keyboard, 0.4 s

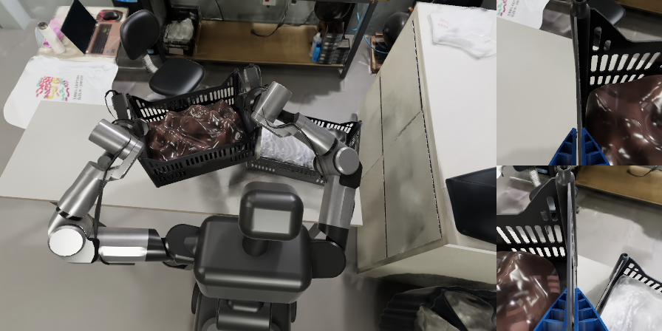R 15 834 708, -23 67 70, 95 0 31, 4. L -378 835 576, -23 69 69, 95 0 32, 4. Camera 1234, 2 89 46, 100 -2 0

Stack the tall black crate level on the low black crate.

R> d52 s4 e3 x4 L> d44 r1 w19 e3 x4
